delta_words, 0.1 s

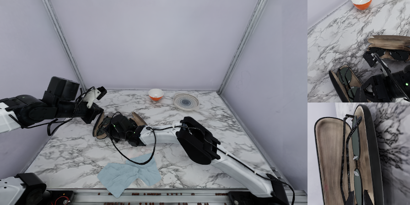R -257 533 398, -82 39 42, 37 92 -12, 12. L -237 377 389, 36 66 66, 77 18 -61, 0. Camera 571, 1 64 77, 100 -1 0

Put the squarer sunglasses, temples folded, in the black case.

R right 6 up 7 near 3 tipaway 1 tipleft 1 open 6 L right 0
